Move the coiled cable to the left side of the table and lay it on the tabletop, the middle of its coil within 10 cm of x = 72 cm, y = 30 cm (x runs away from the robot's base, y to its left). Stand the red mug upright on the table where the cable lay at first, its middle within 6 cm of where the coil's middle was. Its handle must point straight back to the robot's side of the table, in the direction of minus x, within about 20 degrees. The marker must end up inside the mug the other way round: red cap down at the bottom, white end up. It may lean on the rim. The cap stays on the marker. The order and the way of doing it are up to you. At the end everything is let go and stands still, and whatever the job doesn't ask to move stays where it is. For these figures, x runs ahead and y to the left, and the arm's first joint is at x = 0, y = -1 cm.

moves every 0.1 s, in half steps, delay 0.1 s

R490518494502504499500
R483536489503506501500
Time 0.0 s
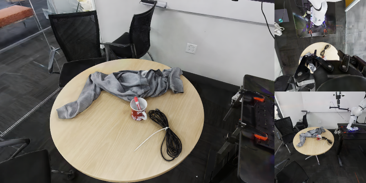C545 R593531376508596475445483419088e683468322

R464572478505514502500
R448600466508520503500
R436624457509526504495
R433636449509528504495
R432640448507530505493
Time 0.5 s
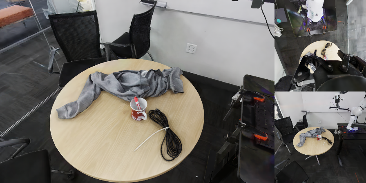C545 R584548371505598479437486424083e681467322

R433640449508530507500
R432638452508530507500
R432636452508530507500
R432636452505532506500
R430638453505532506500
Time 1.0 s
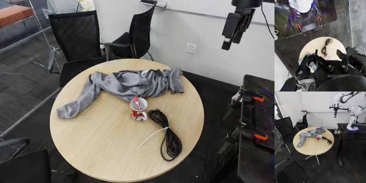C545 R572574362498599484425488435080e673465324

R429640456505532506494
R429640456505530506494
R428642454505530506494
R427642455503530505500
R427644455503532505500
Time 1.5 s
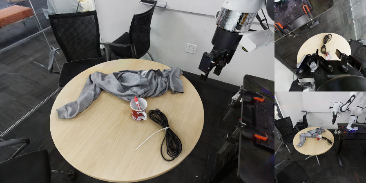C545 R560599354491599491416487448073e653463330

R425646456501532506500
R422648455502532508495
R418650455502530508495
R419654461505528504495
R422660471510526502500
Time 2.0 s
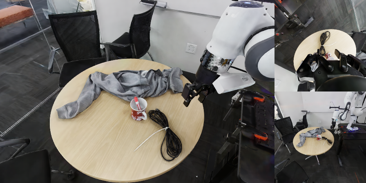C545 R548627345485599496408485465068e620472335

R429666490519522497500
R435670505527518495500
R444662518532512492500
R451654528537510492500
R459626533535508493500
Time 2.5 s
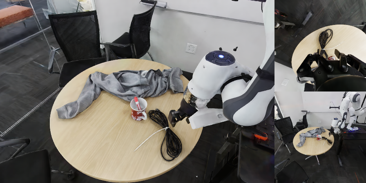C545 R543652344491599510404494471068e596489325

R463600533530506493500
R468562526519504497500
R475532517511504499500
R482512514
R486498512
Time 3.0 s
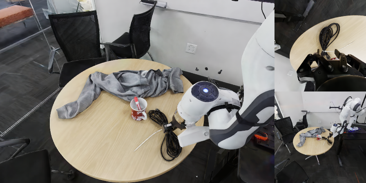C545 R539665347493597523404500471068e587505310

R490494507
R492496502
R497498499
hold
hold
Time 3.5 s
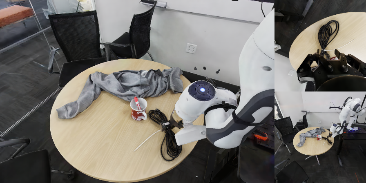C545 R538665348494597523404500473068e587505310

hold
hold
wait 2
R501520506
R504542512500498500500
R505568518
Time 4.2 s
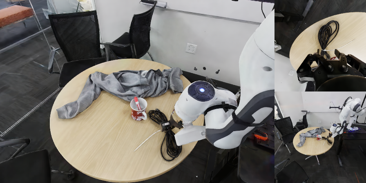C545 R538666348494597524404501474067e586507310

R502588521498494501500
R496596522499494503500
R490596523498492505500
R485586519498492505500
R484576513498492505500
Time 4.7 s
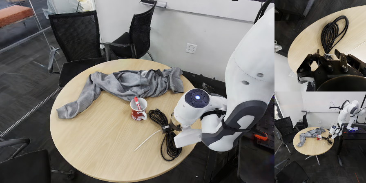C545 R541679353496597524403502474067e581516312

R482552505498492505500
R484534499498492505500
R491524496497494504460
R493518495497494504460
R494514497497494504460
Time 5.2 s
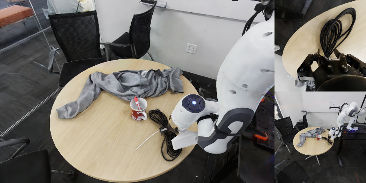C545 R539684354495597525404502473055e579523314

R495512496496494502460
R498510496496494502460
R499510498498496501464
R507490496498496501466
R517472493498498501466
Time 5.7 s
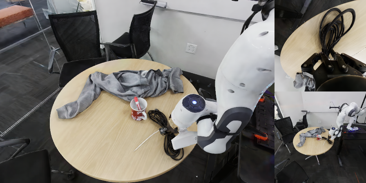C545 R538684354493597524404500472034e579522315

R526434493500498500467
R532398492
R528360492
R523332492
R525362491
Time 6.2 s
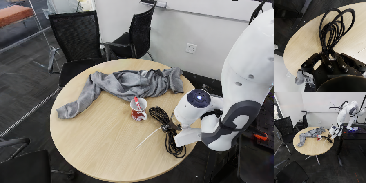C545 R539673354491596525404498471033e582514314

R530374489497500495490
R533386489496502493490
R531400495497502495490
R529410494497502495490
R528434492
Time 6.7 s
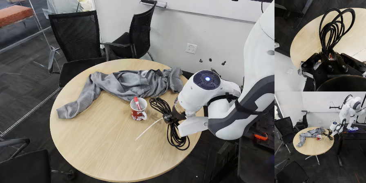C545 R539656354491597524404498471033e590499313

R527454491
R525468491
R521476493
R520478496
R518478495
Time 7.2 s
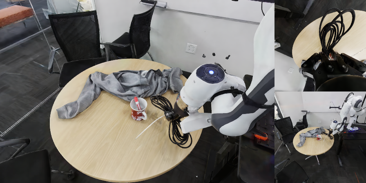C545 R541653354492597524404499471033e593494312

R515478494
R511482494
R506488495
R502496499
hold
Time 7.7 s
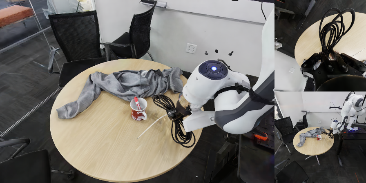C545 R543650352493597523404500471033e595492312

R497504504
R497506504
R497506504
R497506504
R497506504
R496506502
R496506502
R496506502
R468506499
R435504493
R435504493
R418504491500498500490
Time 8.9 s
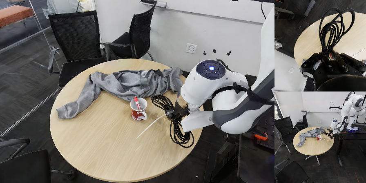C545 R538650352493597522404500471033e595493312

R411504490502496499490
R401506489502494499490
R419506493502494499490
R417508492502492499490
R415508493504490498490
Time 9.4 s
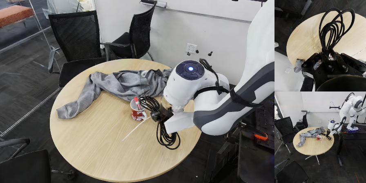C545 R522649349492597522405499468033e592498311

R403508492504488498490
R420506494504490498490
R416508495502488499490
R412508496504488498490
R401508493502486499490
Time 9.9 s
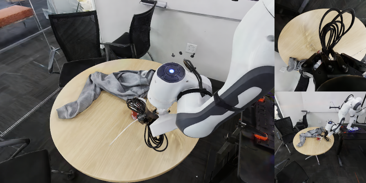C545 R510649348491597522407499463033e589502310

R418508494502490499490
R414510491502490499490
R410512488502488499490
R399512483502486499490
R416512486502488499490
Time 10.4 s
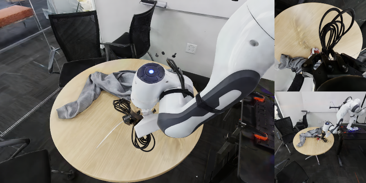C545 R495649346489597521410499457033e585509311

R414522487502488499490
R412532487501488497490
R402538486501488497490
R419534488502490499490
R425552490502492499490
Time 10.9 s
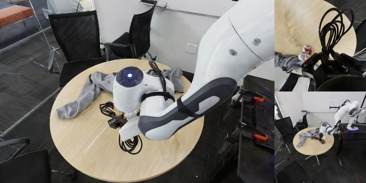C545 R481651344489597520412500452033e580519313

R432568491502492499490
R431584489502490499490
R443570491503492501490
R454580495503494501490
R465586494
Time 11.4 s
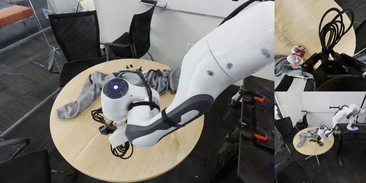C545 R472662343488597520414500448033e576533316

R469590493
R474576493
R478568493
R481558494
R483550493
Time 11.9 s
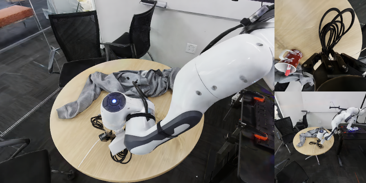C545 R471676343488597521416501446033e575546318

R485544492
R486536491
R487532493
R489528492
R490526494
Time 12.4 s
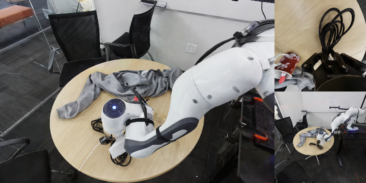C545 R470682343488597521416501446033e575553320

R492526493
R492524493
R492518493
R495514494
R495512494501504502536
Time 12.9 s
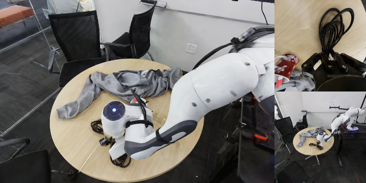C545 R469684343488597520416501446033e576557321

R497512495501504502536
R499512494500504500535
R499512494500504500527
R499510494500504500518
R498506496500502500509
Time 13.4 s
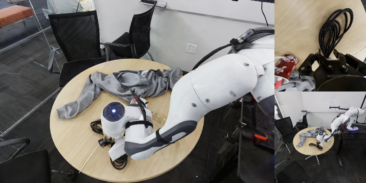C545 R469685342488597521415500447067e576558322

hold
hold
hold
hold
hold
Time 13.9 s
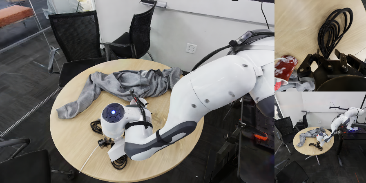C545 R468685342488597521415500447068e576558322

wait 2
R504478495
R507458492
R511434487
R518414482
R529382478
R538360478
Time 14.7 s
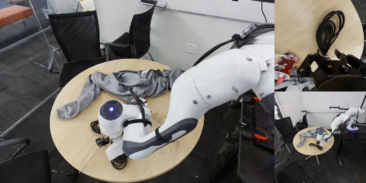C545 R467675340487597520415500448068e576548320

R558352508503500494492
R576352541505502488492
R594390593506504481484
R605430628508506476490
R605468648507508474481
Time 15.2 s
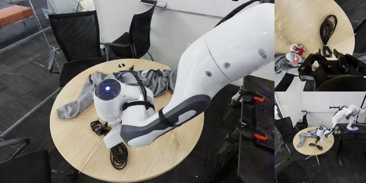C545 R473656348493597524413506450049e576532318

R599490654508506476490
R584500639507506478484
R573500622506504481493
R555494588503502485490
R541494564502500487500
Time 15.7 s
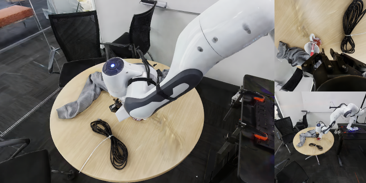C545 R486657374507596528412519457031e576527326

R528492535503498492500
R516492517
R509492504
R508492503
R508492503
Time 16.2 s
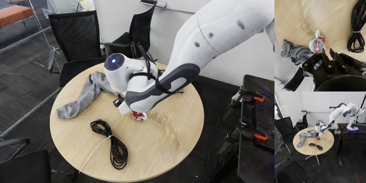C545 R489657378510595528412522457027e576527328

R508492503
R506492503
R508494503
R507496501
R506498499
R505498497
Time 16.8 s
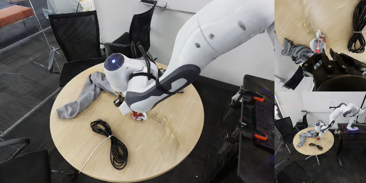C545 R490656379511595530413524456027e576527327

R503496496
R500496496
R498496496
R498498496
hold
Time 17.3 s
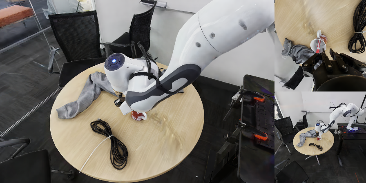C545 R490655379511595529413523456027e576526327

hold
hold
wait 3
R499528507
R502554517
R503576523
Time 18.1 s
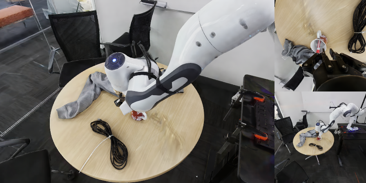C545 R491656379511595529413523456027e576527328

R500592530
R495590530
R487582527
R480558517
R476538510
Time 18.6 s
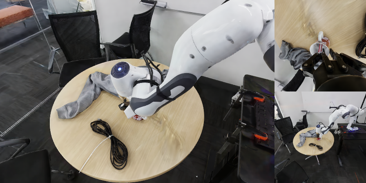C545 R494669383512595529413524457027e575534330

R476524506
R477518503
R480516504499500503472
R481516503499500503472
R484516504499500503475
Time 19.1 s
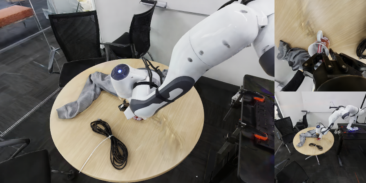C545 R493670383511595529413523456015e574536331

R487512505499500503485
R492508502500500500494
R497508499500500500495
R501482497500500500495
R505456497
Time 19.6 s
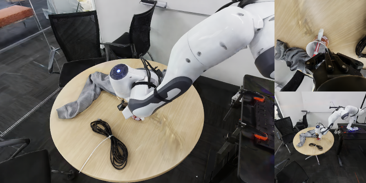C545 R491671384510595529413522456006e574537332

R505434497
R505412497
R508416498
R517428498
R526444498501500493495
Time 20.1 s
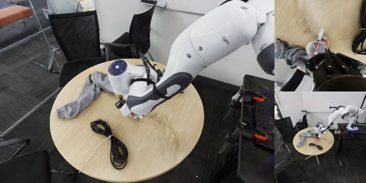C545 R487665384507596528412520456006e574535332

R530458498501500493495
R530462498501500493495
R528462497502500495495
R526464498502500495495
R524470499
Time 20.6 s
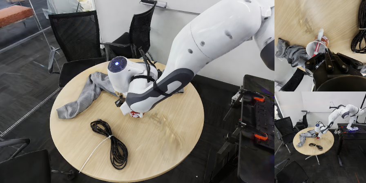C545 R488662383508596528413520455006e575532331

R523482501
R519494506
R513504507
R505508509
R497508506
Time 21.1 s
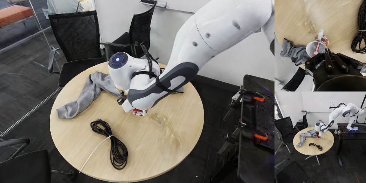C545 R492659383511595528413523456006e576528330

R490506503
R488504502
R488504502
R488504502
R488504502
R489504501
R492506502
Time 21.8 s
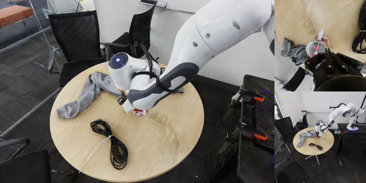C545 R492659383511595528413523456006e576528330

R495508503
R496508505
R497506504
R498504501
hold
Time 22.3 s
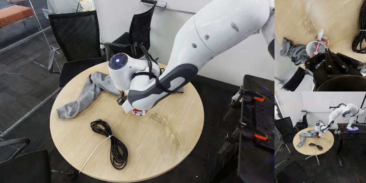C545 R491660384510595529413523455006e575529330

hold
hold
hold
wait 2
R516498483500492500495
R532498470497484499495
